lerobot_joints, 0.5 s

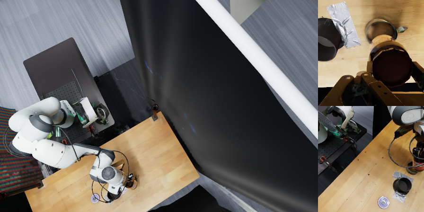R joints 5 24 19 -112 -31 151 47, 634 264 168, 32 0 -95, 1 100 1, 61. Camera 535 555 1539, -19 10 -98, 46 89 0
{"j1.pos": 5.3, "j2.pos": 24.4, "j3.pos": 19.0, "j4.pos": -112.1, "j5.pos": -30.8, "j6.pos": 151.1, "j7.pos": 46.5, "grip.pos": 70}

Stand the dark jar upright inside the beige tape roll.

{"j1.pos": 5.5, "j2.pos": 25.1, "j3.pos": 18.4, "j4.pos": -113.0, "j5.pos": -32.0, "j6.pos": 152.2, "j7.pos": 47.7, "grip.pos": 24}
